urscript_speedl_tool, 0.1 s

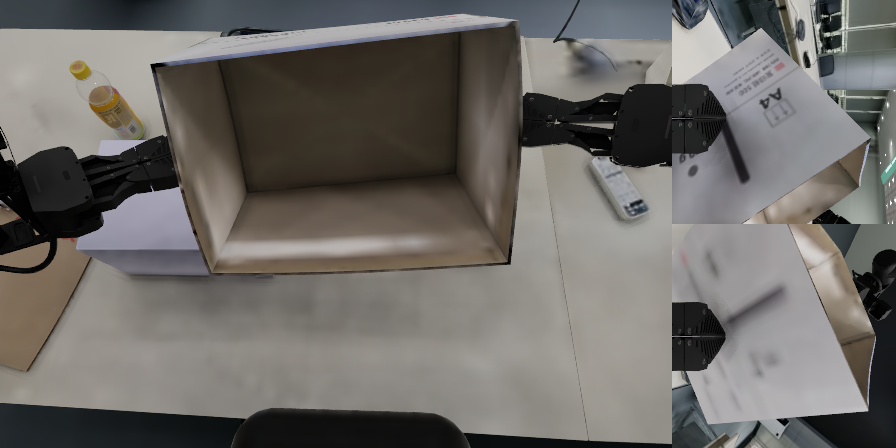R 178 462 294, -89 34 31, 12 -48 87, 0. L -183 469 259, 83 29 48, 51 -6 -86, 0. Camera 848, -3 94 34, 100 3 0

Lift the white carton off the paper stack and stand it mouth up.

speedl(in_tool([0.000, 0.000, 0.000, 0.00, 0.00, 0.00]), a=5) # right
rq_move(255) # right
speedl(in_tool([0.000, 0.000, 0.000, -0.01, -0.01, -0.05]), a=5) # left
rq_move(255) # left
